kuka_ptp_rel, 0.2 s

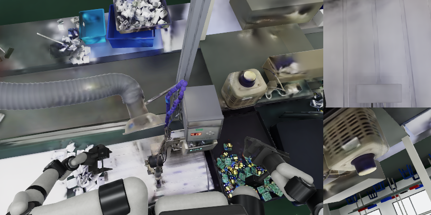R joints -158 148 -116 -141 -33 -57 -70, 195 -268 362, 76 -4 -64, 35 86 37, 89. L joints -42 94 -76 -100 24 -33 -48, 259 300 79, 2 -68 -74, -100 -4 1, 77. Camera 24 81 1063, 44 -4 -90, -10 -100 0

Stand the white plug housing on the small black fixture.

L: PTP_REL {A1 -4.28, A2 1.81, A3 -2.09, A4 -7.58, A5 -5.69, A6 11.40, A7 2.86}
L: GRIP(78.2)
